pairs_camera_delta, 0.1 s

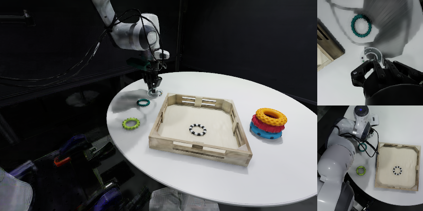R -38 -83 797, 0 85 52, -69 -38 62, 23. Camera 361, 0 -85 -52

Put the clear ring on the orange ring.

position x=+1 y=-14 z=-11 rotation rx=-0.4 ry=+0.0 rz=+0.0 grip=-23
